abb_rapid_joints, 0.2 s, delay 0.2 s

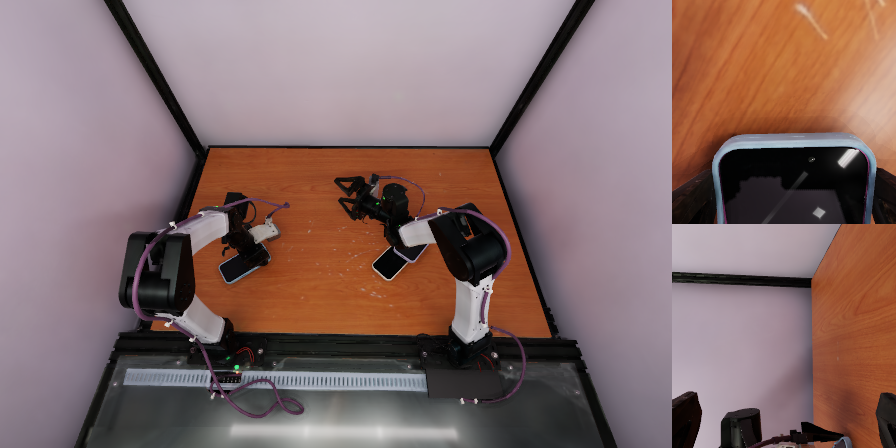R joints 28 115 53 56 -29 84, 428 7 144, 56 82 -9, 0 -11 -99, 89. L joints -3 94 51 -41 9 52, 283 261 18, 10 -17 -98, -82 -57 2, 75. Camera -118 0 851, 52 2 -85, 2 -100 -2
T_ROB_R: MoveAbsJ [27.8,115.3,53.4,56.4,-28.6,83.7], vmax, fine, tool0;
T_ROB_R: g_MoveTo 89.2;
T_ROB_L: MoveAbsJ [-2.6,94.5,51.0,-40.7,9.4,51.7], vmax, fine, tool0;
T_ROB_L: g_MoveTo 74.9;

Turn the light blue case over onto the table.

T_ROB_R: MoveAbsJ [27.9,118.5,52.3,65.4,-28.0,90.1], vmax, fine, tool0;
T_ROB_L: MoveAbsJ [-1.4,94.9,67.0,-57.3,20.3,45.3], vmax, fine, tool0;
T_ROB_L: g_MoveTo 33.9;
